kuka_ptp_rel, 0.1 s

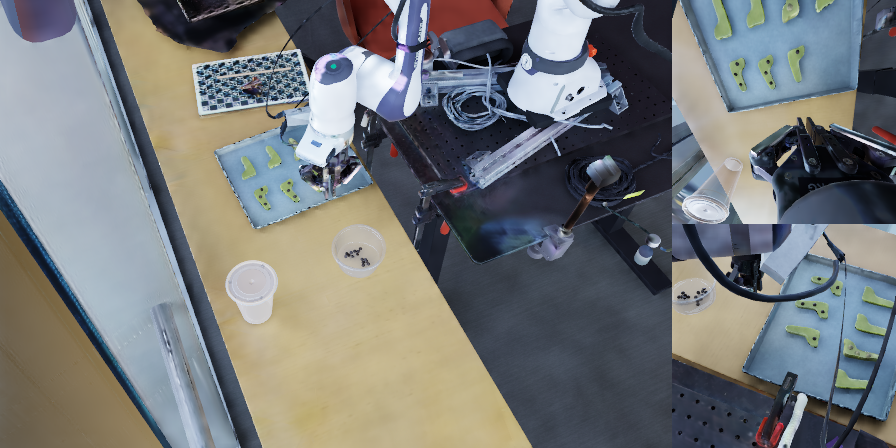R joints -21 39 17 -128 -39 164 -53, 521 26 88, 2 2 -100, -99 11 -2, 12. Camera 849 869 1241, -22 -54 -82, -93 38 0

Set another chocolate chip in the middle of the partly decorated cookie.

PTP_REL {A1 3.30, A2 0.32, A3 -0.21, A4 0.74, A5 1.02, A6 -0.33, A7 4.41}
GRIP(12.1)
